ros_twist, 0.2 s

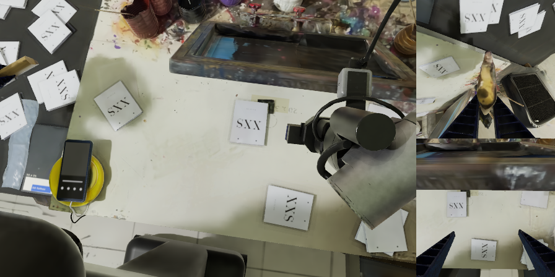R 340 -325 256, 41 4 -91, 5 -100 -2, 103. L 385 363 194, 56 -27 -79, 72 62 30, 21. Camera 175 -177 875, 19 10 -98, 16 -98 -7

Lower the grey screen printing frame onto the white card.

right_twist: {linear: {x: 0.112, y: -0.116, z: 0.224}, angular: {x: -0.09, y: 0.16, z: -0.09}}
right_gripper: {position: 0.103}
left_twist: {linear: {x: 0.000, y: 0.000, z: 0.000}, angular: {x: 0.00, y: 0.00, z: 0.00}}
left_gripper: {position: 0.000}
